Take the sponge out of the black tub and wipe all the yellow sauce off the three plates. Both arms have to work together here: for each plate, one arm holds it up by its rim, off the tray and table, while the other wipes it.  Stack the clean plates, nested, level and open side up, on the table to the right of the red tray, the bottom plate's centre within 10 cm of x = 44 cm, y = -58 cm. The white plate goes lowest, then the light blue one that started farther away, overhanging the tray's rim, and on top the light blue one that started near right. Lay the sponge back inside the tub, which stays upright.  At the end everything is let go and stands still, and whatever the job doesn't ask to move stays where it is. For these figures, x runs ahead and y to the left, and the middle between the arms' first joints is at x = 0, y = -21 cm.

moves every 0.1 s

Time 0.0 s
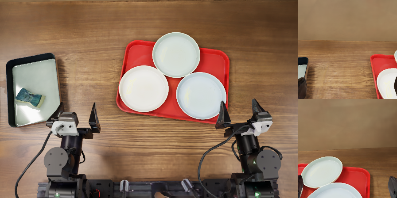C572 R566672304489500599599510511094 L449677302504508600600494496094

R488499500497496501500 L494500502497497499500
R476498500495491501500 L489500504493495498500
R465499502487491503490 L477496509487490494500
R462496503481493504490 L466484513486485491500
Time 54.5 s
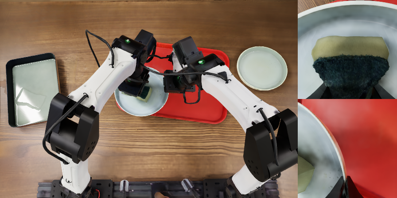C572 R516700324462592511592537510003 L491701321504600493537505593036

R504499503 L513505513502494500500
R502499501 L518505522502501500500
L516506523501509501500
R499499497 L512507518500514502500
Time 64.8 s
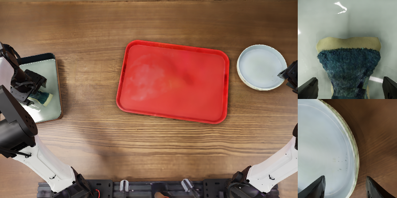C572 R623708336485594532574532441046 L398716323501600497544502590069

R512430488508501494500 L490428518510500506500
R509442482505500496500 L496434507506500503500
R503457478501498499500 L504446494500500500500
R502473487501497499500 L505465493
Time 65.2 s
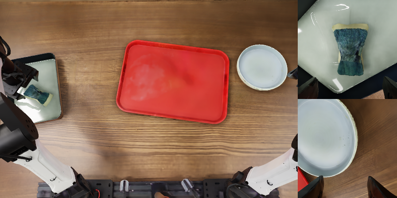C572 R622695329485594530573532439048 L399700322503600496544503590069

R505480498504497497500 L500477501
R508482503505498496500 L498482504504500502500
R508483503505499497500 L498482505504500502500
R508482503505499497500 L498483505504500502500
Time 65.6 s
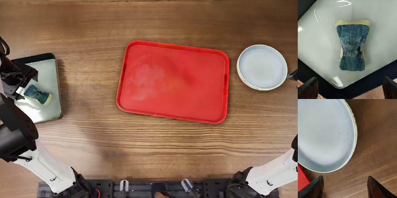C572 R622694328484594530573531440048 L399699321503600495544503590069

R508482503505499497500 L498484505504500503500
R506485502504499497500 L499487503504500502500
R503490502503499498500 L499489501503499502500
R500496501 L499493501
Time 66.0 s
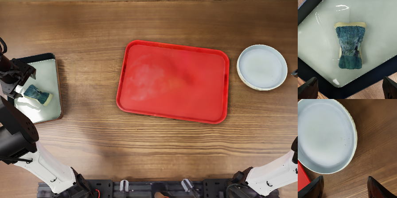C572 R624690329487593534575532442048 L398696322501600498544501590069

L500497501
hold
hold
hold
